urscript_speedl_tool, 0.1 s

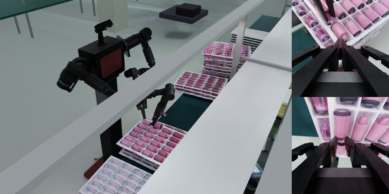R 60 1219 1445, -25 96 15, -49 1 -87, 21. L -12 1226 1523, 22 78 -58, -94 0 -35, 0. Camera 1435, 0 56 83, 100 0 0

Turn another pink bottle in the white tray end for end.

speedl(in_tool([0.010, -0.003, 0.019, 0.00, 0.00, 0.00]), a=5) # right
rq_move(210) # right
speedl(in_tool([0.000, 0.000, 0.000, 0.00, 0.00, 0.00]), a=5) # left
rq_move(255) # left
